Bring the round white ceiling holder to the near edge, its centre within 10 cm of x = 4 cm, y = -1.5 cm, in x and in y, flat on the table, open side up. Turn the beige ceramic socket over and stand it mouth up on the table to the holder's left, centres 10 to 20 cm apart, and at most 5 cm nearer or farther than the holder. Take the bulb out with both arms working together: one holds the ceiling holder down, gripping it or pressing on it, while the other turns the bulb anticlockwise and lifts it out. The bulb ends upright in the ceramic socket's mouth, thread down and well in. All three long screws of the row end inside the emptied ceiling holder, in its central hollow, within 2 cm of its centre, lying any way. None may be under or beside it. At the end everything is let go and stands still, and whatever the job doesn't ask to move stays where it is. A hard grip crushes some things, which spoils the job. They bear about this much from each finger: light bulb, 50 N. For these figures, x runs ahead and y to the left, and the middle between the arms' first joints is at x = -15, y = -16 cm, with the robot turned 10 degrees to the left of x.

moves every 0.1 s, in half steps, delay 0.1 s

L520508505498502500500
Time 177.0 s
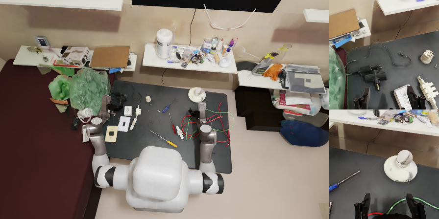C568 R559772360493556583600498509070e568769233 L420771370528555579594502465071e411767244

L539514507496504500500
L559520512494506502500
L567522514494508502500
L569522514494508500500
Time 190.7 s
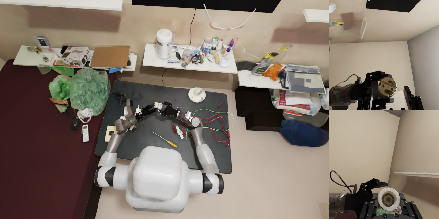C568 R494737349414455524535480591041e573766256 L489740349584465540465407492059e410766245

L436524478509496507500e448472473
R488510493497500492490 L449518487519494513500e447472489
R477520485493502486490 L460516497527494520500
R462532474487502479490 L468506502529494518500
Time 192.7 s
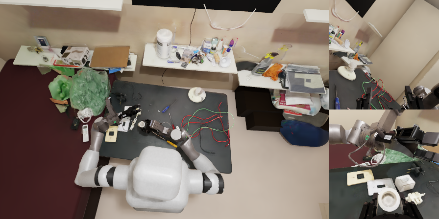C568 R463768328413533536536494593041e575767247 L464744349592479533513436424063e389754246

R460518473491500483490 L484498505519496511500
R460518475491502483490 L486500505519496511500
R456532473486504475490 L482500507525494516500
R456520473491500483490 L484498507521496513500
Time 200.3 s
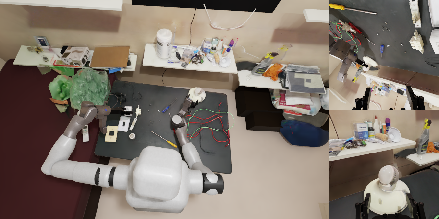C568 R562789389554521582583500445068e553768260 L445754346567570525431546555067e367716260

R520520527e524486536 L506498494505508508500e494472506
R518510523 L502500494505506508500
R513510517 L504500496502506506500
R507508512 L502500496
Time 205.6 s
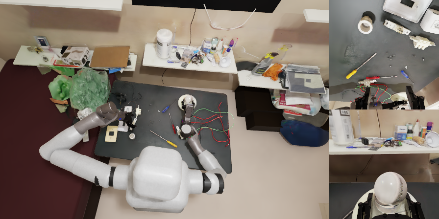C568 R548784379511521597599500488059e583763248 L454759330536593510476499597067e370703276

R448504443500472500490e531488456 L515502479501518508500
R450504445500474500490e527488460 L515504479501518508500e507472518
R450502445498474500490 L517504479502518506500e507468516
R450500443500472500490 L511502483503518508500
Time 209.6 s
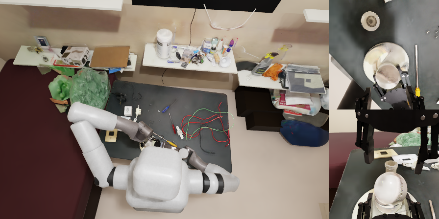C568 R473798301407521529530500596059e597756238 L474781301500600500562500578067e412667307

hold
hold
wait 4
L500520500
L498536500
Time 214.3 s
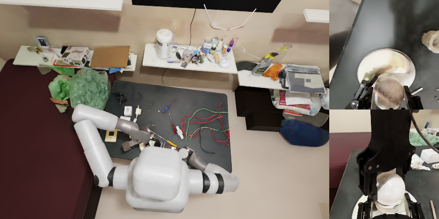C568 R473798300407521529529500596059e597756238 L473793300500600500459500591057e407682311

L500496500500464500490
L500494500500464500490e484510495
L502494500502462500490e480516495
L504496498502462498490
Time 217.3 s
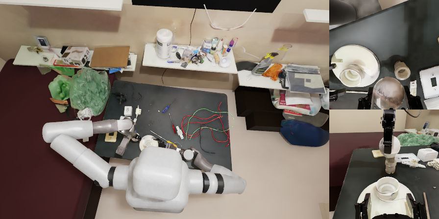C568 R483794298407521529529500596070e604749235 L452782309500600500409500542057e381681290

R555472482 L451510523
R551472483 L473520514
R547472485 L490528507
R539476487 L496530498
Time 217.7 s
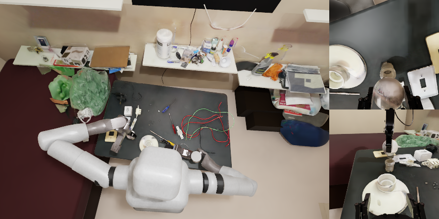C568 R493788294406521529529500596070e613738233 L445785313501600500409500541057e375687284

R531480490 L496524498e498524502
R522486493 L496518498e496522500
R510494497 L498518500
L498520502
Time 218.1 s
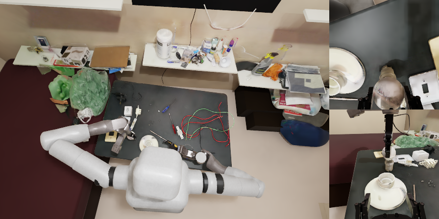C568 R499785292407521528529500596070e617731233 L444790312501600500409501541057e375690285

L498518500
L498516500
L500516500
L498516500
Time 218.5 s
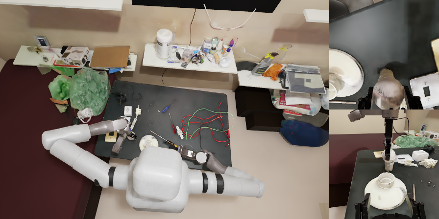C568 R499785293407521528529500596070e617731233 L444793312501600500409501541057e375692285

L498516500e500516502
L498512500e498516500
L498508498
L496504498
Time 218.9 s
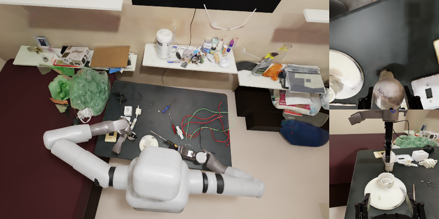C568 R499785293407521529529500596070e617731233 L444795313501600500409501541057e376694286

L496504498
L496502498
L496502498
L498502498
hold
L498502498
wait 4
L498502498500500502514
L498502498500500502514
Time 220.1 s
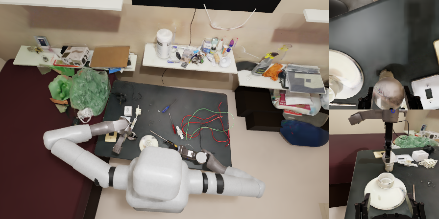C568 R499785293407521529529500596070e617731233 L444795313501600500409501541058e376694286

L498500500500500500510
hold
hold
hold
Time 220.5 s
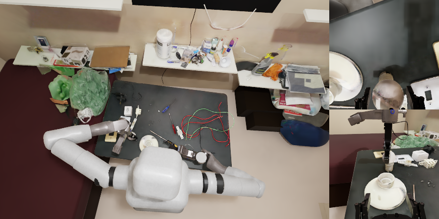C568 R499785293407521529529500596070e617731233 L444795312500600500409500541069e376694286

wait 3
L500476500
L500452500
L514452527502496500493
L528464554502490502493
L528472560502490502495
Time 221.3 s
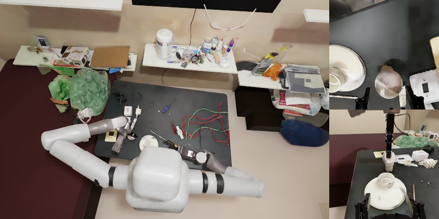C568 R499785293407521529529500596070e617731233 L446788315501600499408501538065e376691286

L528488562502490502489
L530502564502488502492
L532508566502488500493
L525506542500492500500
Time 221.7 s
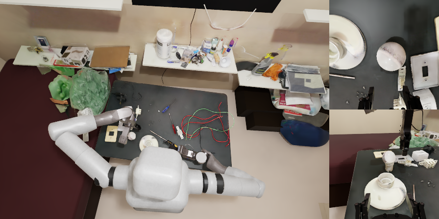C568 R499785293407521529529500596070e617731233 L452786328500600501405500530055e384688296

L525506542498490500492
L530508554498488500489
L534510566500488502492
L525508544500492500500
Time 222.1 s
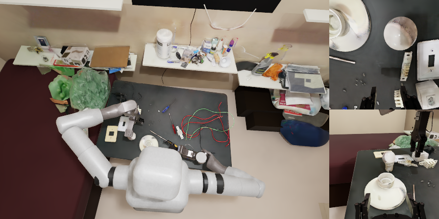C568 R499785293407521529529500596070e617731233 L457787338500600500403500523045e391688303

L525508544500492500489
L532510554500488500492
L538508564500488500493
L525508544500492500500
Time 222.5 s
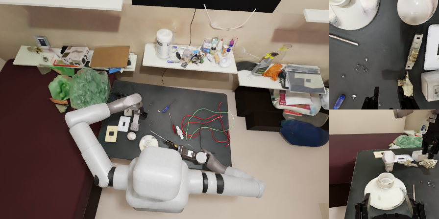C568 R499785293407521529529500596070e617731233 L463788349500600500401500516035e400689309

L525512544500490500492
L529516552500488500489
L534516556500488500491
L525514540500492500500
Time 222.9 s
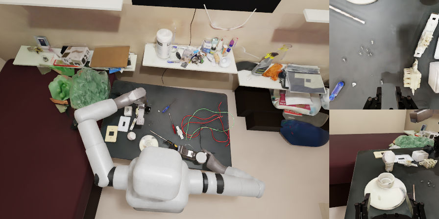C568 R499785293407521529529500596070e617731233 L469790359500600501400500508025e409692314

L516524525
L511534513498498500500
L507534508
L504528506500498502500
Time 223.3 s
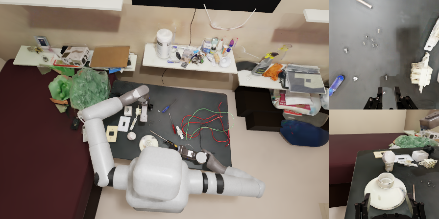C568 R499785293407521529529500596070e617731233 L472794364501600500400501505023e415695316

L502524504
L504522502
L502518502498498500500
L502518502
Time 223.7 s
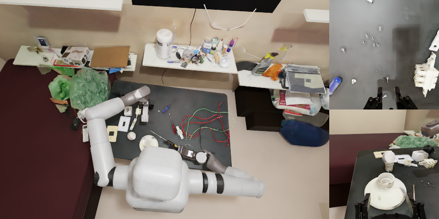C568 R499785293407521529529500596070e617731233 L473798366500600501400500504023e417698317

L502518502
L502516500
L500510500
L500506498
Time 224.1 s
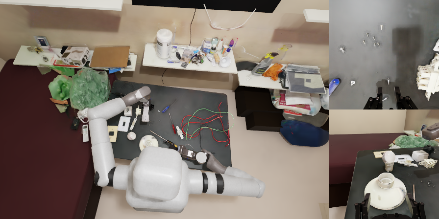C568 R499785293407521529529500596070e617731233 L473801367500600500400500503023e419699318

L500504498
L500504498
L500504498
L500504498
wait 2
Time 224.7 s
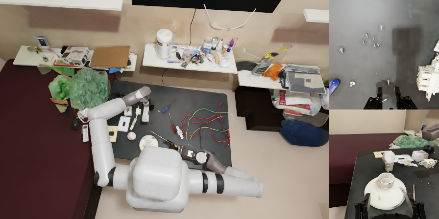C568 R499785293407521529529500596070e617731233 L473802366500600500400500503023e419700318

hold
L500514498
L498524496
L498520494
L500516498
L500516502
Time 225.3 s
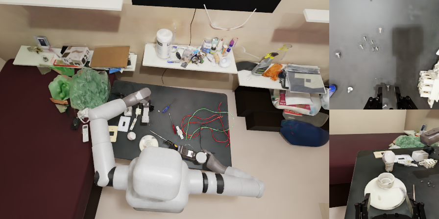C568 R499785293407521529529500596070e617731233 L473805366500600500400500504023e419702318

L500518500
L500516500
L500514500
L500514500
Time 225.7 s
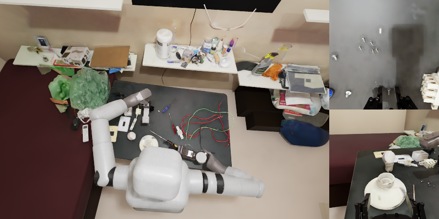C568 R499785293407521529529500596070e617731233 L473808366500600500400500504023e420703318

L500512500
L500506500
L498504498
L498504498
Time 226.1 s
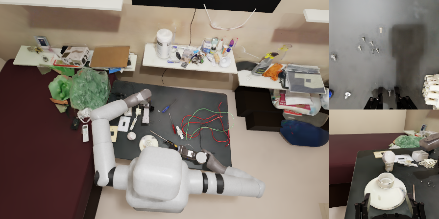C568 R499785293407521529529500596070e617731233 L473809366500600500400500504021e421704318

L498504498
L498506498
L498506498
L498504496
L498504496
L498504498
L498504498
L496504498
L498504496
L498504496
L498506498500498500492
L498508498500498500492
L496508496500500502488
L496506496500500502490
L496506496498500500492
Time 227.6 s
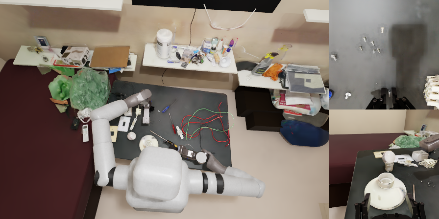C568 R499785293407521529529500596070e617731233 L474810366501600501400501503008e421704318

L496502498498500500495
L496486498
L498468498
L500454502
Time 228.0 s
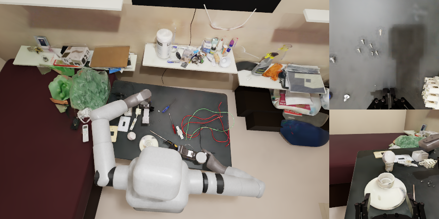C568 R499785293407521529529500596070e617731233 L473809365500600499400500503005e420704318

L502450506
L502468506
L502486504
L500494502
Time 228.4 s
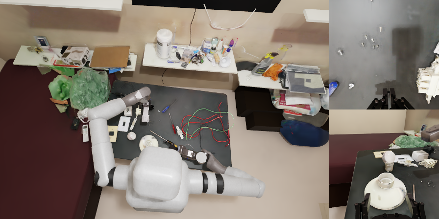C568 R499785293407521529529500596070e617731233 L473802366500600500400500503005e418700318

L500496502
L502496502
L502496502
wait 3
L500478496
L500456494
L502460468502506500496
L502474442502512500496
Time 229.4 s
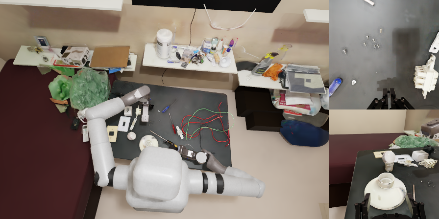C568 R499785293407521529529500596070e617731233 L473797364500600500400500504005e416697317

L503484426500514500496
L501488428500512500496
L499492426500512500496
L499494424500512500496
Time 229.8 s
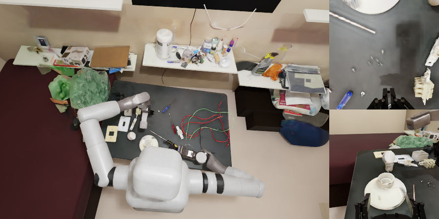C568 R499785293407521529529500596070e617731233 L474793351500600500401500512005e409693314

L499498454500508500496
L499498454500508500496
L498496440500510502496
L501494422498514502496
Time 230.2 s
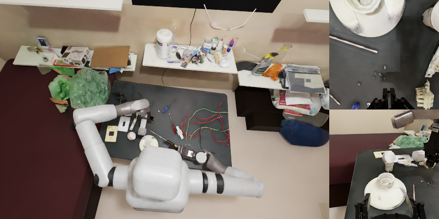C568 R499785293407521529529500596070e617731233 L474792339500600500402500518005e405691312

L501496454500508500496
L499496454500508500496
L498496440500510500496e491482493
L501496424500514500496e493480492
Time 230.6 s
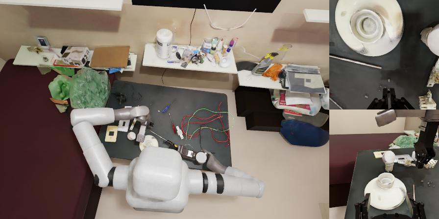C568 R499785293407521529529500596070e617731233 L474791328500600500403500525005e402690310

L499496454500508500496
L499496454500508500496
L500496440500510500496
L501494422498514500496
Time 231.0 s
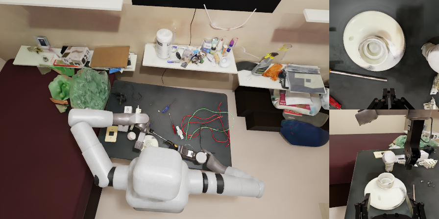C568 R499785293407521529529500596070e617731233 L474790317500600500405500531005e401687309

L499496454500508500496
L499504458500506500496e508486501
L499508452500508500496e512486505
L499508448500510502496
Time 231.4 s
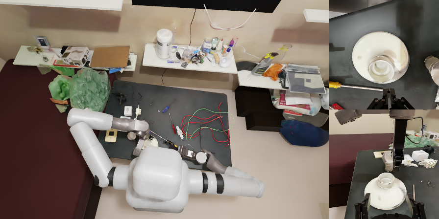C568 R499785293407521529529500596070e617731233 L474790306500600500407500536005e401686309

L499506458500508500496
L500504474
L499514488
L500520496e514502507
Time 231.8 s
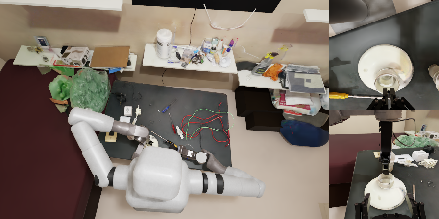C568 R499785293407521529529500596070e617731233 L474791300500600501409500540005e402685310

L500522494e515502509
L500518498
L500518498
L500518496
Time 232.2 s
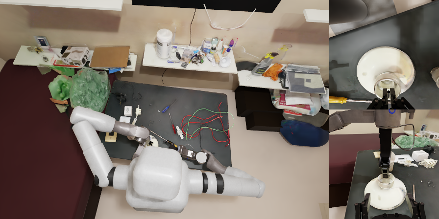C568 R499785293407521529529500596070e617731233 L474795300500600501409500540005e404686311

L500518496
L502514496
L500508496
L500504498
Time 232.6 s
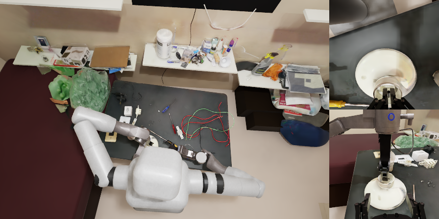C568 R499785293407521529529500596070e617731233 L474797299500600501409500540005e405688311

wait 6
L500500500500500500514
L500500500500500500507
hold
hold
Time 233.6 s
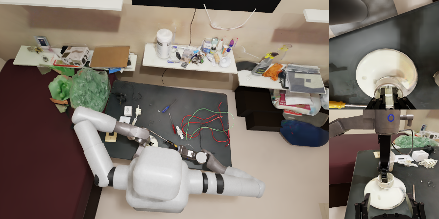C568 R499785293407521529529500596070e617731233 L474798299500600500409500540012e405688311

hold
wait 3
L500476500
L500454500
L504450530502506500500
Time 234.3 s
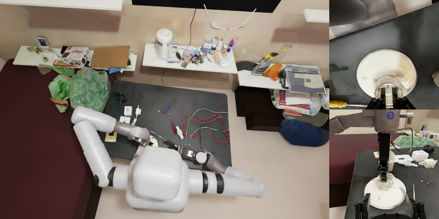C568 R499785293407521529529500596070e617731233 L474795299500600499409500540012e404687311

L504460558502512500500
L502468564502510500500
L502484566502510500500
L503496572502512498500
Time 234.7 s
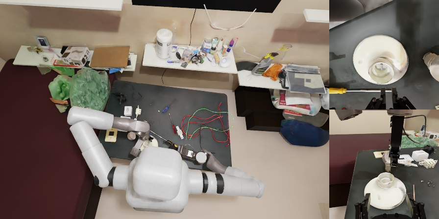C568 R499785293407521529529500596070e617731233 L474788308500600499412500548012e403682309

L503500578502512500500
L501500550500506500500
L503500550500508500500e502516506
L502502560500512500500
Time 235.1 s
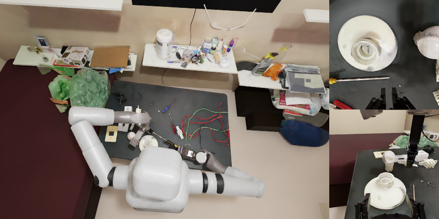C568 R499785293407521529529500596070e617731233 L474788320499600500416499555012e404682310

L505502576500512498500
L503502546500508498500
L503502548502508500500
L504502560500512500500
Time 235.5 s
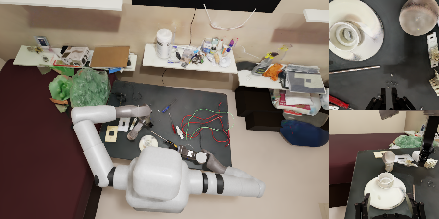C568 R499785293407521529529500596070e617731233 L474789332500600500421500562012e406686312

L503502576500512500500
L503502546500506498500
L505502546500506498505
L504502560500514500505e527512512
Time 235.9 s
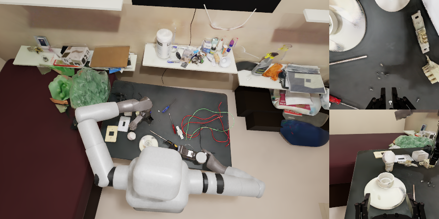C568 R499785293407521529529500596070e617731233 L474789343500600500426500568012e409689314

L505502574500512500500e533514514
L501500546500506500500
L503502544500506498500
L504502560498514498500e545492513
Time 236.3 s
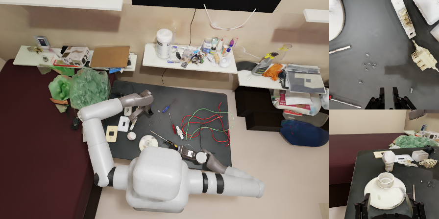C568 R499785293407521529529500596070e617731233 L474790355500600501432499574015e414692316

L503502572500512500500e561486514
L495498552502508502500
L497502552502508502500
L500510564500512500500
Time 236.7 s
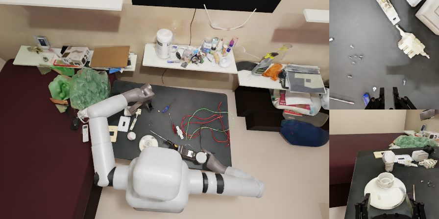C568 R499785293407521529529500596070e617731233 L475790366500600500439500579015e423691318

L498510568500510500500e575502509
L495508548502506502500e554504504
L492518531504504504500
L497528516
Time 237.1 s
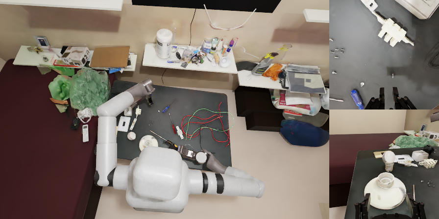C568 R499785293407521529529500596070e617731233 L475792377501600500445500583015e435692319

L499534508
L501526508498502500500
L500520506
L500518506e500526500
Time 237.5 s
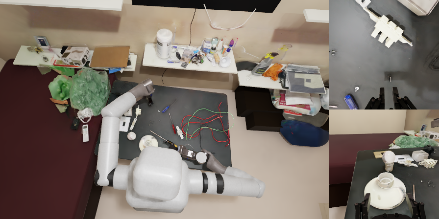C568 R499785293407521529529500596070e617731233 L475798379500600500446500584015e438697320

L500516506e496526500
L508516501500500496500
L502514504
L500512504
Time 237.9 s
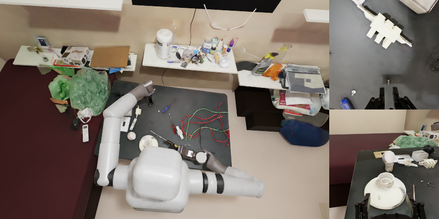C568 R499785293407521529529500596070e617731233 L475801380500600500446500584015e439701320

L500506504
hold
hold
hold
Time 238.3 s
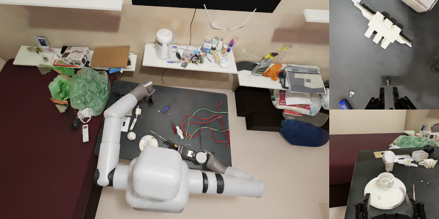C568 R499785293407521529529500596070e617731233 L475802380500600500446500584015e439702320

L498516498
L496534494
L496540494
L500536498
L500524502500500500493
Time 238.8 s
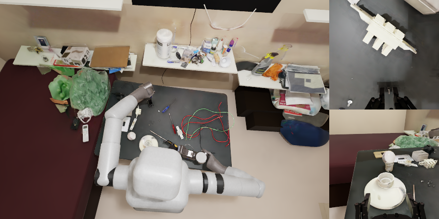C568 R499785293407521529529500596070e617731233 L475808380501600500447500585015e440705320

L500516500500500502493
L500508500500500502490
L498506498500500500492
L496504498
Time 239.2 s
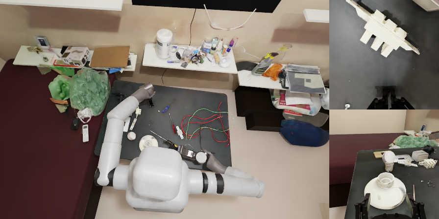C568 R499785293407521529529500596070e617731233 L475810380500600500447500585005e442708319

L498504498
L496486498
L496468498
L498456502
